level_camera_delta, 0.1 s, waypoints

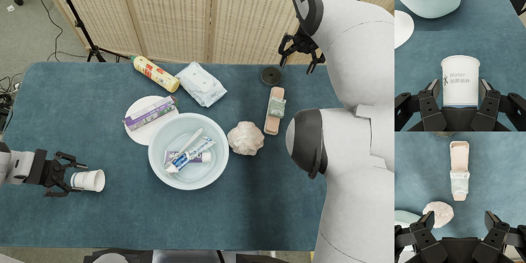R 320 650 486, -12 88 -46, 96 0 -26, 75. L -370 801 162, 71 71 -2, -3 0 -100, 60. Camera 860, 1 93 38, 100 -1 0

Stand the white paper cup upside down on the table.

R499497499500498500501 L500500500500500500501
